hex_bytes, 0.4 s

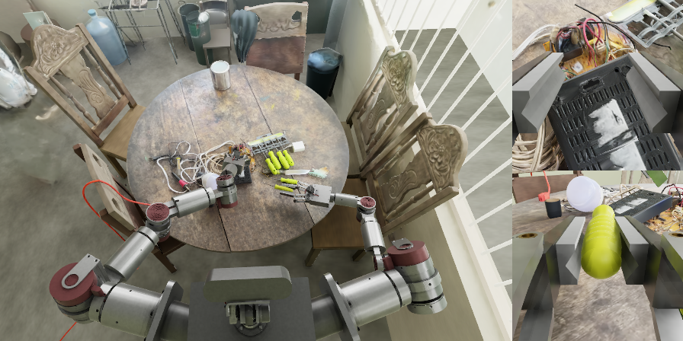R 108 1186 601, -95 16 27, 28 0 96, 22. L -93 1173 773, 9 67 74, 97 11 -22, 46. Camera 1276, -1 86 51, 100 1 0

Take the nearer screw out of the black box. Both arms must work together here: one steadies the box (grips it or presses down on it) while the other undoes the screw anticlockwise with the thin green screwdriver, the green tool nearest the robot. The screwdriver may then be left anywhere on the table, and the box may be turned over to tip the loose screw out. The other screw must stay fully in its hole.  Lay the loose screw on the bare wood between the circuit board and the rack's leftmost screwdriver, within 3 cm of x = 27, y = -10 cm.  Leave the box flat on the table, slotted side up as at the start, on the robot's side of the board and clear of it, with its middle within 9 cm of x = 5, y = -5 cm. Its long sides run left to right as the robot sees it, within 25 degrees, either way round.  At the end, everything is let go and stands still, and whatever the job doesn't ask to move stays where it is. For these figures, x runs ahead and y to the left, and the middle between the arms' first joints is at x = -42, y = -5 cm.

800800800800800800FFF82C7EC8237F281480C937
